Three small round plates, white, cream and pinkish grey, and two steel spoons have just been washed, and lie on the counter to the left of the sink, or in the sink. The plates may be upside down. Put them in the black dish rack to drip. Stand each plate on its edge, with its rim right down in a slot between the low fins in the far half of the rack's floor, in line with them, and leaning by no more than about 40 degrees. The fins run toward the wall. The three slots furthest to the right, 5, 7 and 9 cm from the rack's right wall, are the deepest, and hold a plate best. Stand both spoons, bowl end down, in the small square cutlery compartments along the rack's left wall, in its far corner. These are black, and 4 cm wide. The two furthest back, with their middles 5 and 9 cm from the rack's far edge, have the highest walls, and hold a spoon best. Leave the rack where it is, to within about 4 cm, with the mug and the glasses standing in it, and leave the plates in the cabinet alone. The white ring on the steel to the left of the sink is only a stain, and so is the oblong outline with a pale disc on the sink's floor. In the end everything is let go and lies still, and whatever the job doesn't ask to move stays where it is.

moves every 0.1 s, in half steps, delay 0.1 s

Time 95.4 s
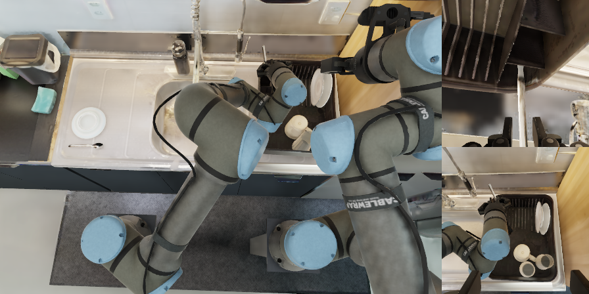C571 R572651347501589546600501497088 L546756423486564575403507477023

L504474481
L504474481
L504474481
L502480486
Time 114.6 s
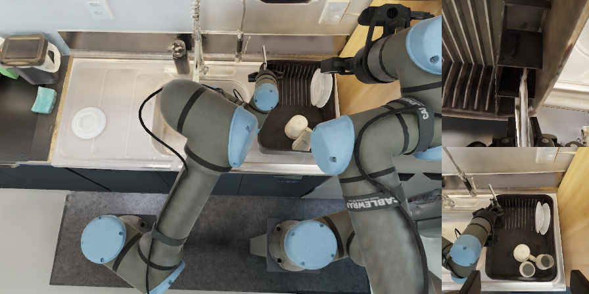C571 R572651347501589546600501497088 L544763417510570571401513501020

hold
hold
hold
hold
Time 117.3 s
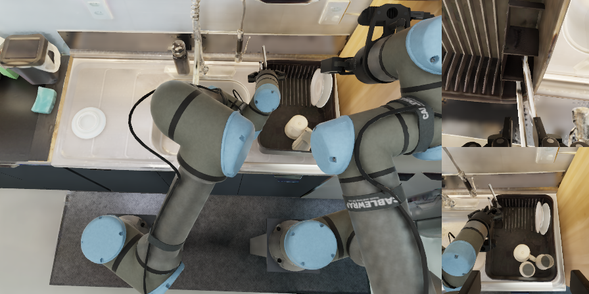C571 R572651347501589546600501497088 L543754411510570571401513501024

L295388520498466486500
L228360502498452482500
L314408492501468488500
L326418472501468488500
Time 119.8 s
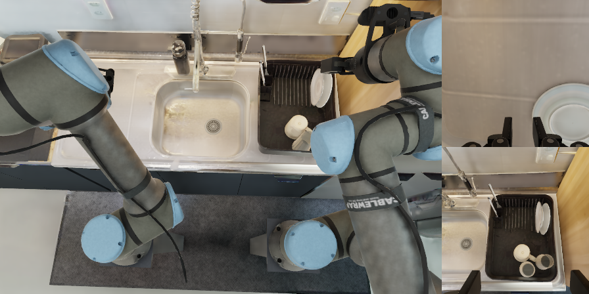C571 R572651347501589546600501497088 L371771394483598514505515401024

L359572382487440473500
L391558398489450477500
L424542420492462483500
L456526451495476489500
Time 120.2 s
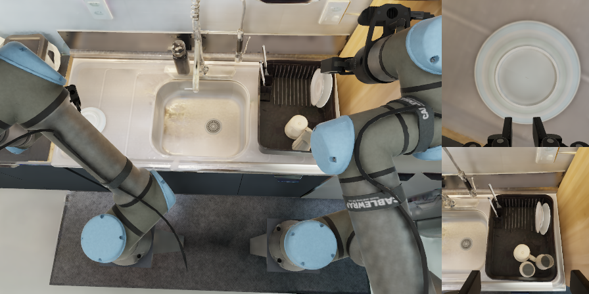C571 R572651347501589546600501497088 L346784373497600501542503409024

L481512478498490496500
L496504496
hold
hold
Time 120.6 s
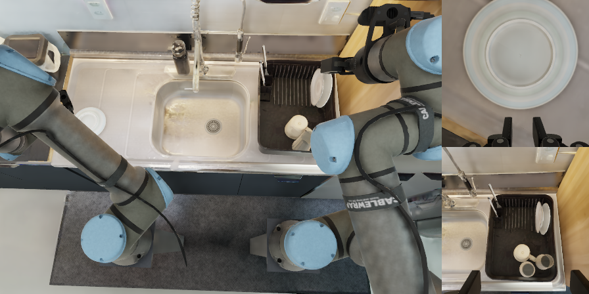C571 R572651347501589546600501497088 L342786369500600500549500413024

hold
L496510498500500502476
L494518497498500504476
L491522495497500506476
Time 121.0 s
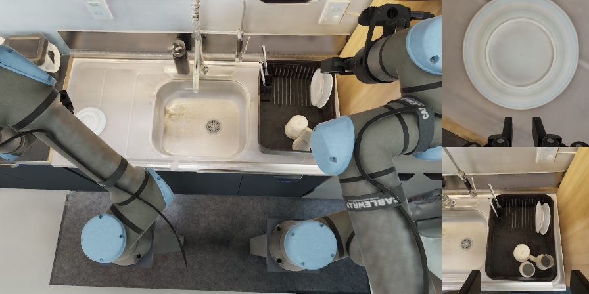C571 R572651347501589546600501497088 L342787369499600500549500413016

L493520495496500504492
L492518497496500504500
L492516497
L492514497498500504500
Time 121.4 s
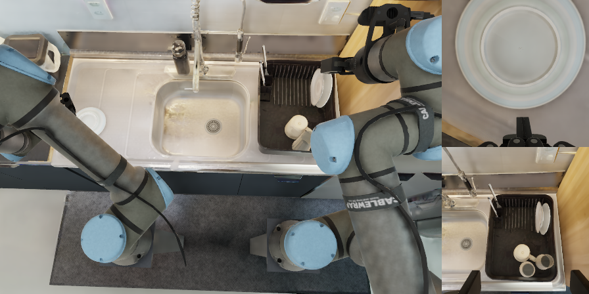C571 R572651347501589546600501497088 L340791368496600497549500413000

L494512499498500504500
L494512497
L496512498498500502500
L494510499
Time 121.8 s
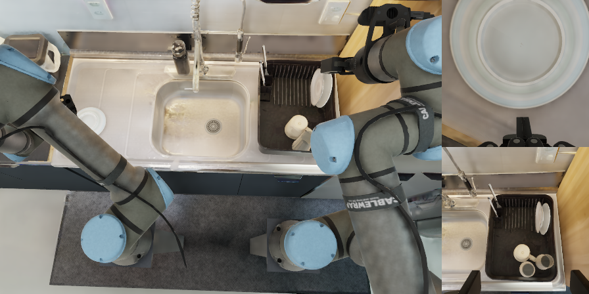C571 R572651347501589546600501497088 L340793367494600496549500413000

L494508499498500504500
L498506500
L498506500
L500508500
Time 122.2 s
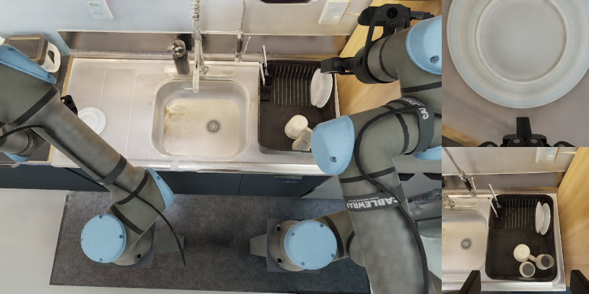C571 R572651347501589546600501497088 L339794367492600496549500413000

L500508500
L500506502
L500504502
L500504502
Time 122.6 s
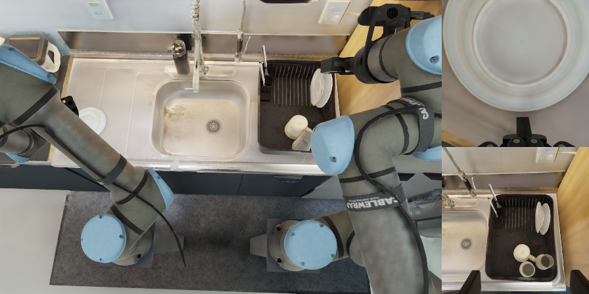C571 R572651347501589546600501497088 L339796367492600495549500413000

L498506502
L498506502
L500506502
L500504500
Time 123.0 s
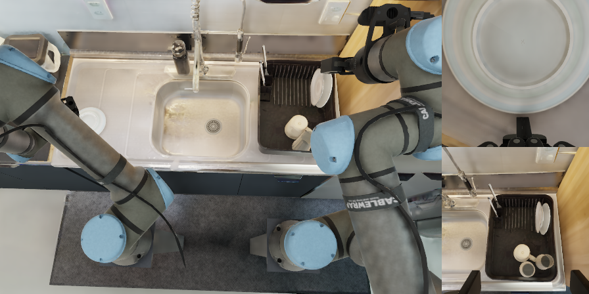C571 R572651347501589546600501497088 L339797367492600495549500413000

L500504500
L500504500
L500504500
hold
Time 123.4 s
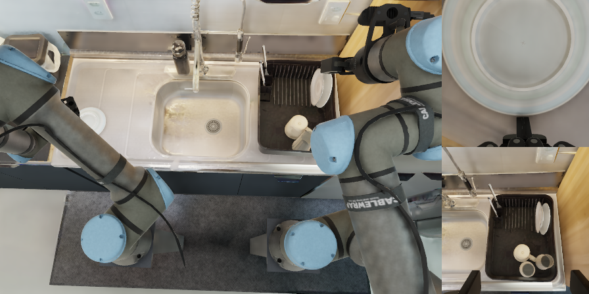C571 R572651347501589546600501497088 L339798367492600496549500413000

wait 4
L500502502
L502502504
L504502504
L506500503
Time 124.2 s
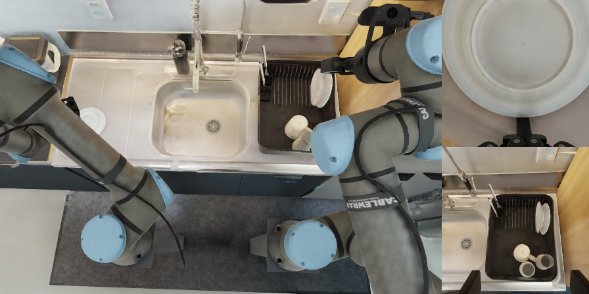C571 R572651347501589546600501497088 L339798367492600496549500413000

L506500503500502500500
L506500503
L506500503
L508500503
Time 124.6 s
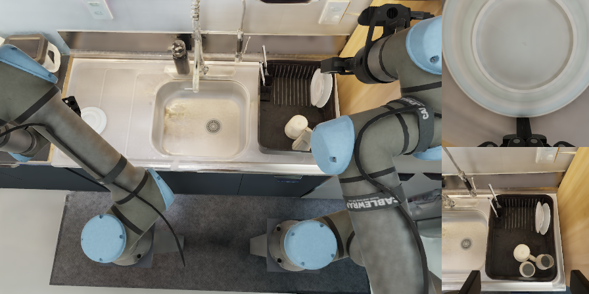C571 R572651347501589546600501497088 L340798368492600496548500412000

L508500503500502498500
L508500503
L506500503
L507500505
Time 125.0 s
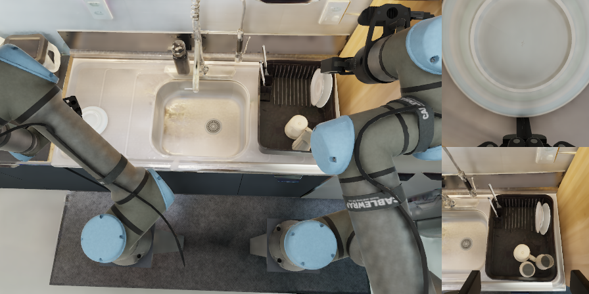C571 R572651347501589546600501497088 L341798369493600496547500412000

L504500504
L504500504
L504500504500502500500
L504500504
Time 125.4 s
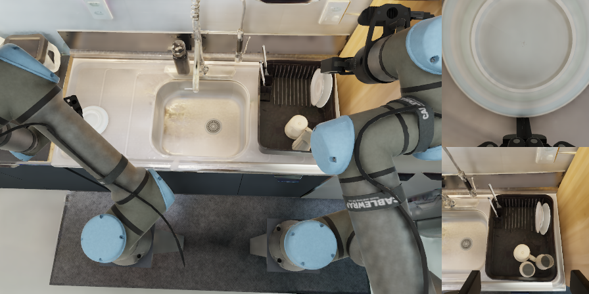C571 R572651347501589546600501497088 L342798369493600496547500412000

L504500502
L504500502
L504500502
L506500501
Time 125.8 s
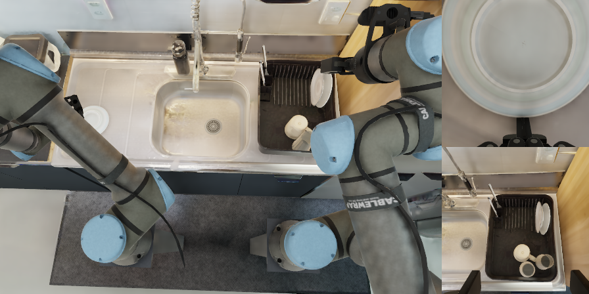C571 R572651347501589546600501497088 L342798370493600496547500412000

L506500501500502500500
L504500502
L502500504
L504500504
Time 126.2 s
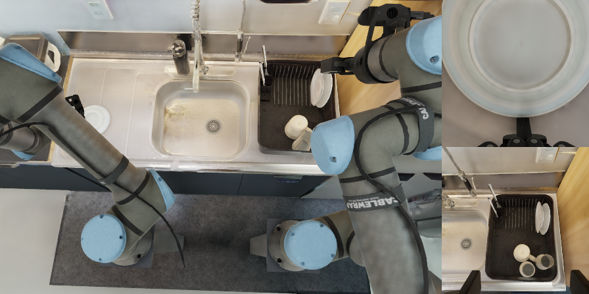C571 R572651347501589546600501497088 L343798370493600496546500411000

L504500504
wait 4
L502500502
L507500505500502500500
L509500507
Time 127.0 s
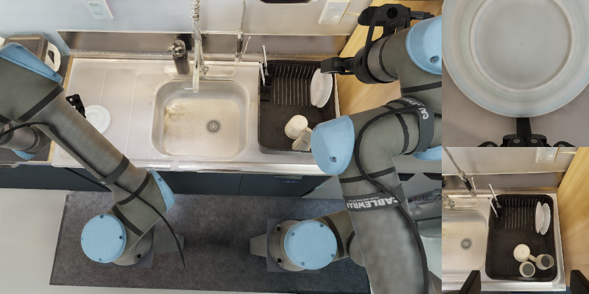C571 R572651347501589546600501497088 L344798371492600496546500411000

L509500507500504500500
L509500505
L509500507
L509500507500502500500
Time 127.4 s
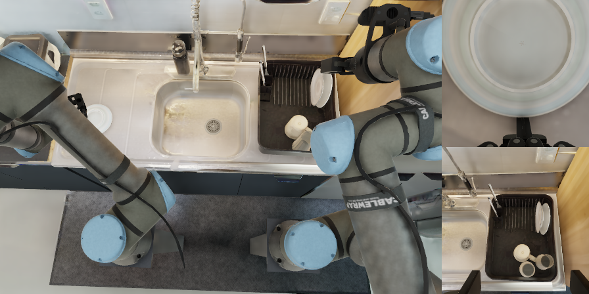C571 R572651347501589546600501497088 L345798372492600496544500410000

L509500505
L509500505
L509500507500502500500
L509500507
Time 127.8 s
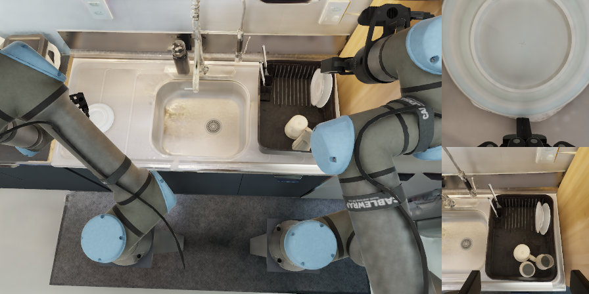C571 R572651347501589546600501497088 L347798373492600496543500410000

L509500507500504500500
L509500505
L509500507
L509500505500502500500
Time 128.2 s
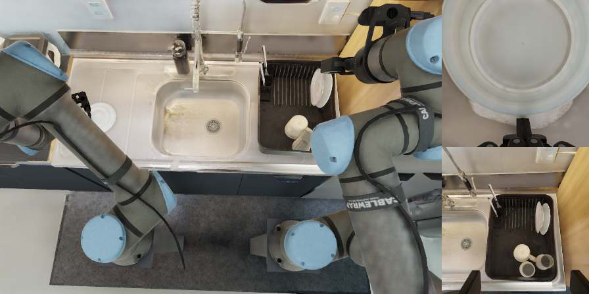C571 R572651347501589546600501497088 L349798374492600496542500409000

L509500505
L509500505500504500500
L511500507
L511500507
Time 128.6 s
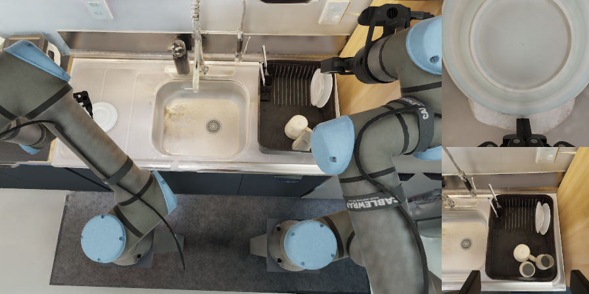C571 R572651347501589546600501497088 L350798375492600496540500408000

L511500505500502500500
L509500505
L509500505
L509500507500502500500
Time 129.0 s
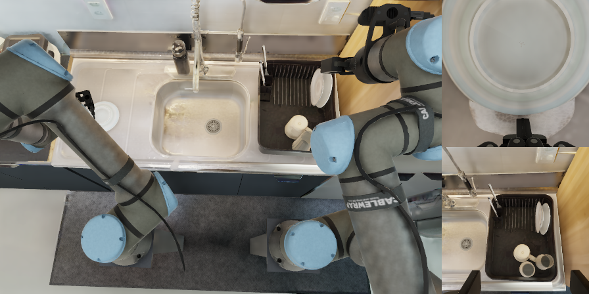C571 R572651347501589546600501497088 L352798376492600497539500408000

L509500507
L509500507500504500500
L509500505
L509500505
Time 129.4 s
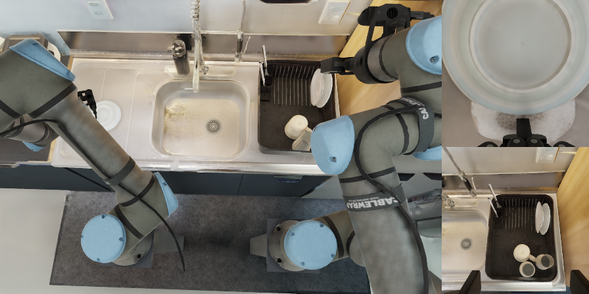C571 R572651347501589546600501497088 L354798377492600497538500407000

L509500505500502500500
L511500505
L511500505500504500500
L511500505
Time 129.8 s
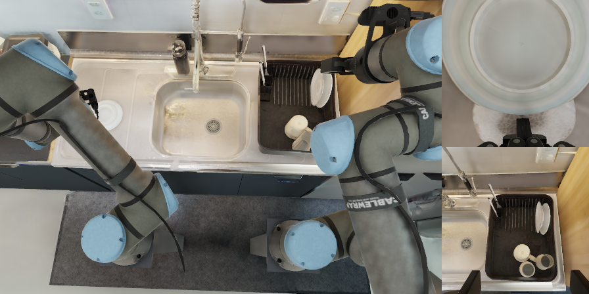C571 R572651347501589546600501497088 L356798378492600497537500407000

L509500505
L511500505500502500500
L511500505
L511500507
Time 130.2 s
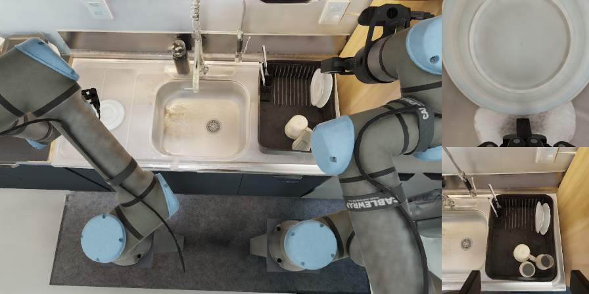C571 R572651347501589546600501497088 L357798379492600497535500406000

L509500505500502500500
L509500505
L509500505500504500500
L511500507
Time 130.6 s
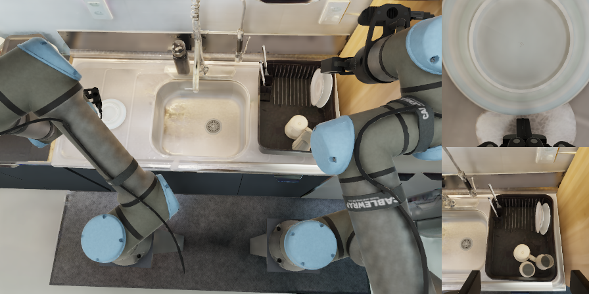C571 R572651347501589546600501497088 L359798380492600497534500406000

L511500505
L509500505500502500500
L509500505
L509500505500504500500
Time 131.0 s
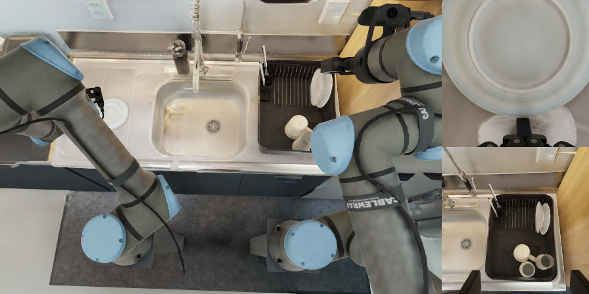C571 R572651347501589546600501497088 L361798381492600497533500405000

L511500505
L511500505
L511500505500502500500
L511500505
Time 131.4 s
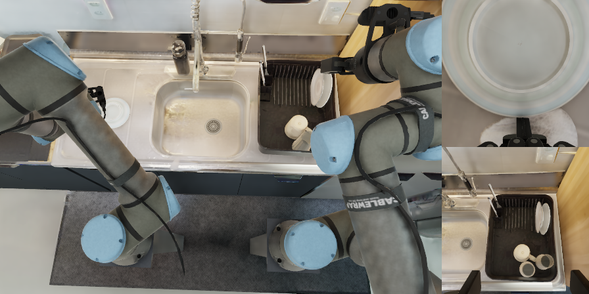C571 R572651347501589546600501497088 L363798382492600497531500405000

L511500505500504500500
L511500505
L509500505
L509500505500502500500
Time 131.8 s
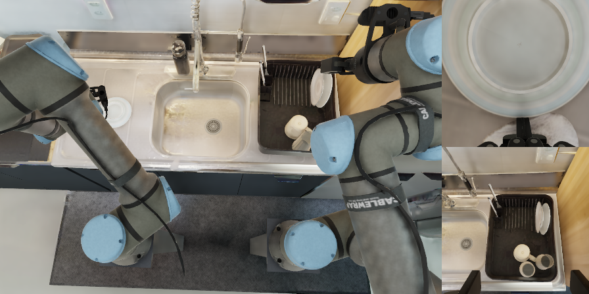C571 R572651347501589546600501497088 L365798383492600498529500404000

L511500505
L508500503
L506500501
L506500501500502500500
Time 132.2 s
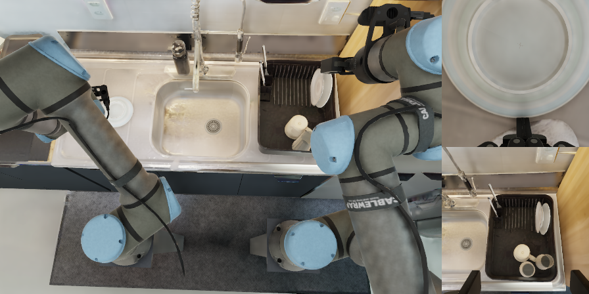C571 R572651347501589546600501497088 L366798384491600498529500404000

L506500501
L506500501
L506500501
L508500501500502498500
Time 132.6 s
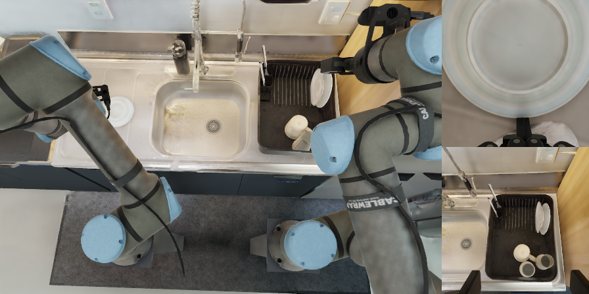C571 R572651347501589546600501497088 L367798384491600498528500404000

L506500501
L506500501
L506500501
L506500503498502500500
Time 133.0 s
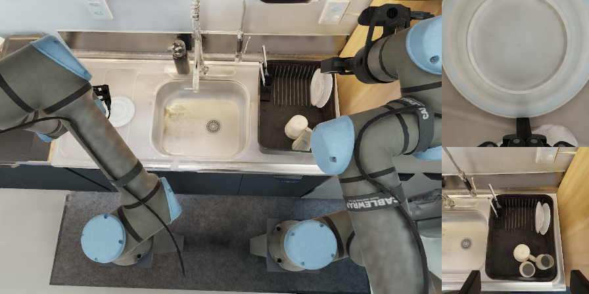C571 R572651347501589546600501497088 L368798385492600498527500404000

L506500503
L504500502
L502502502
L504502502
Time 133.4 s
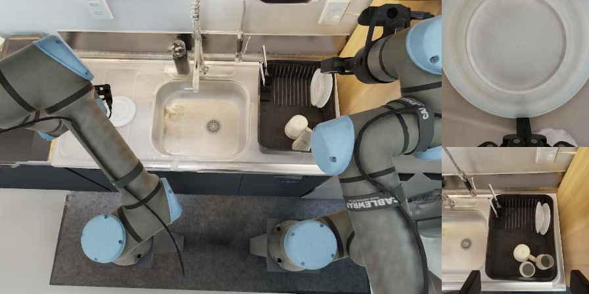C571 R572651347501589546600501497088 L369798385492600497526499403000

L504500502
L506500501500502500500
L504502500
hold
hold
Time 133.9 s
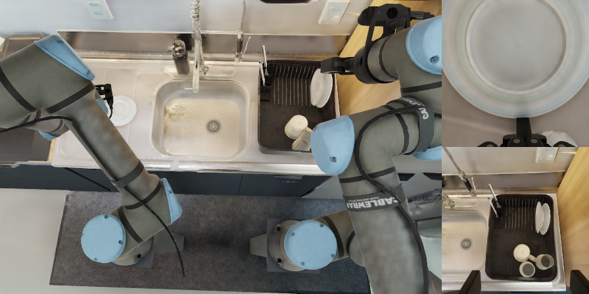C571 R572651347501589546600501497088 L370798386492600497526500403000

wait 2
L498502504500502500500
L497502508500504500500
L501502508
L500500500
L500500500
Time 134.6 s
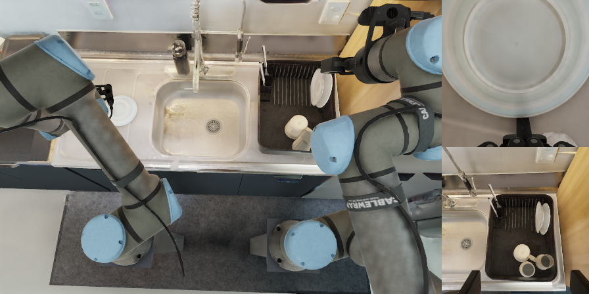C571 R572651347501589546600501497088 L370798386492600497524499403000

L499498494
hold
hold
hold
